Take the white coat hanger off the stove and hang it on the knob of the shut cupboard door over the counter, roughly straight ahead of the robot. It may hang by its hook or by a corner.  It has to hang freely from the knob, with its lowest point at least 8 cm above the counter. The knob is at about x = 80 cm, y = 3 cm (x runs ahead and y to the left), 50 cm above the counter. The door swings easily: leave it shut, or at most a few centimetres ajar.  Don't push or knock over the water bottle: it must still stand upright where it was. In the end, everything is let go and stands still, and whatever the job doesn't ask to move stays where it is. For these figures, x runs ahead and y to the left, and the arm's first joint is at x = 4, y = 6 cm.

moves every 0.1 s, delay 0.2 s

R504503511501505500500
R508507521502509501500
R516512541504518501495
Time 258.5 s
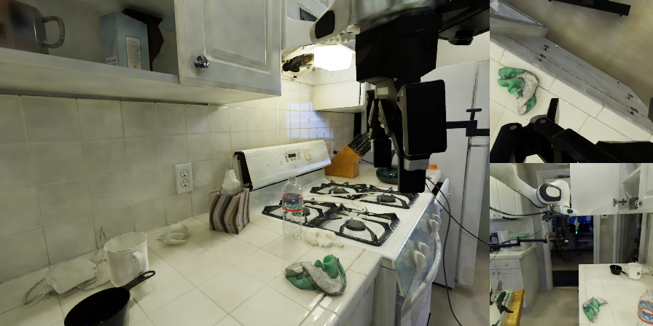C509 R548520316512599507474510404089e653422290

R521516557506524502495
R526519571507529503493
R529521577508532503500
R531521579509533503494
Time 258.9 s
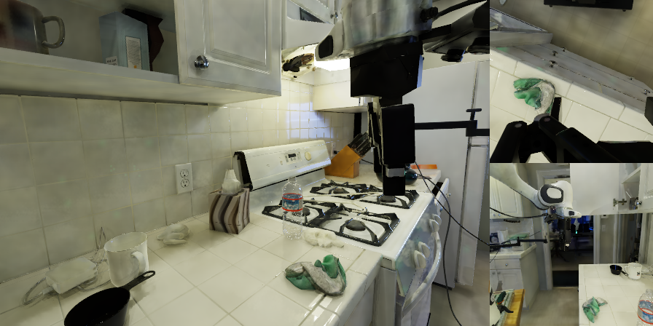C509 R553525330513599508455513412083e653422291

R531521579509534503500
R530522579509534503493
R529522579509534504500
R529523579509533504493
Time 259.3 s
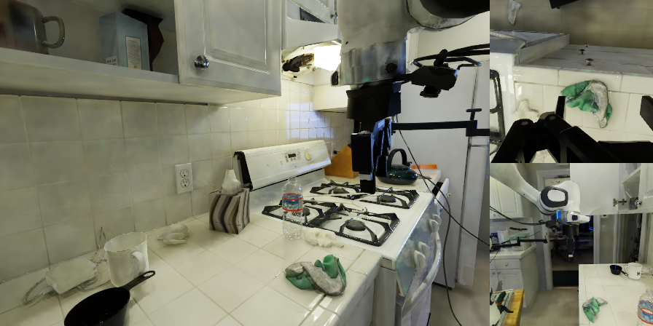C509 R563531354514598511427517433076e651421293

R528523579508533504500
R528523579508533503494
R527523581508533503500
R525522583509533503494
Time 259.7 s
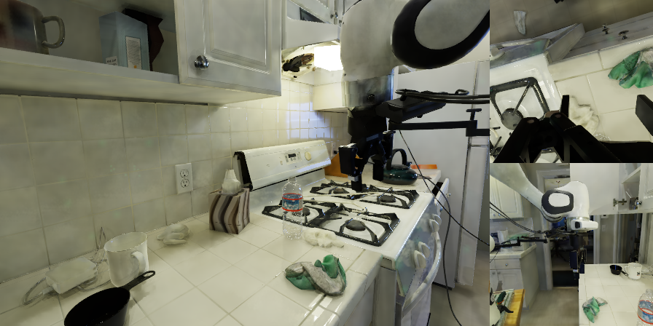C509 R573538377514598514409518463069e646421299

R524522584509533504500
R524522585509533504493
R524523586508533504500
R524523587508533504493
